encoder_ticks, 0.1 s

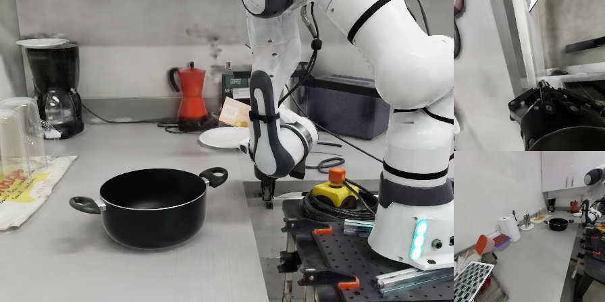R joints -40 49 -23 -133 -10 193 -31, 194 -479 -53, -10 -30 -95, 19 93 -31, 0. Camera 392 891 577, -5 -95 -32, -100 6 0
1594,2610,1785,539,1931,4240,1691,0

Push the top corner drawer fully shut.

1620,2647,1754,568,1953,4271,1698,0
